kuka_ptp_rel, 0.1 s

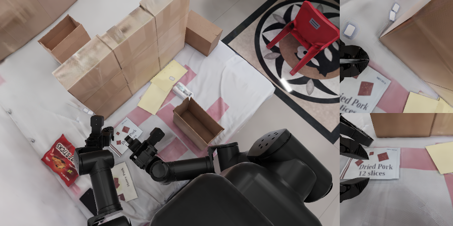R joints -10 -1 55 -80 -104 -47 -41, 417 10 52, 58 5 -81, -81 -7 -58, 40. L joints -30 3 -27 -57 -19 40 -38, 540 49 34, 34 -41 -85, -76 -64 0, 0. Camera 170 -21 1101, 20 -19 -96, -68 -73 0

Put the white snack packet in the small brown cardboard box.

R: GRIP(40.4)
L: PTP_REL {A1 0.14, A2 0.06, A3 -0.04, A4 0.49, A5 -0.02, A6 -0.52, A7 0.21}
